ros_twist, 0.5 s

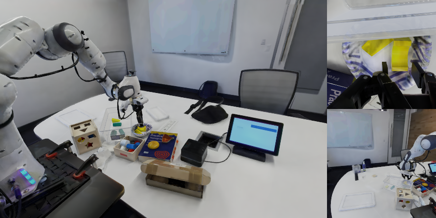R 661 5 70, 5 -9 -99, 81 59 -1, 40. Camera -60 -638 660, 75 48 -45, 52 -85 -4

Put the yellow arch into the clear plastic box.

twist: {linear: {x: 0.000, y: -0.001, z: 0.000}, angular: {x: 0.00, y: -0.01, z: 0.00}}
gripper: {position: 0.040}
